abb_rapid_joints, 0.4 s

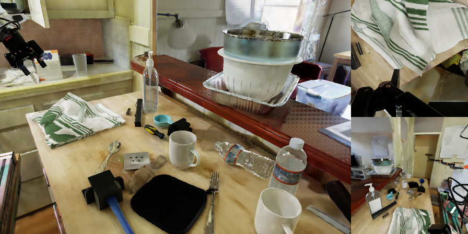R joints 5 -10 72 -133 -22 127 35, 192 459 190, 42 -13 -90, -72 55 -42, 89. Camera 279 -601 473, 40 80 -45, 90 -44 4
MoveAbsJ [5.1,-10.0,71.6,-133.3,-22.5,127.3,35.1], vmax, fine, tool0;
g_MoveTo 88.8;

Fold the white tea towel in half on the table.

MoveAbsJ [5.3,-11.0,71.0,-134.0,-21.0,128.8,34.4], vmax, fine, tool0;
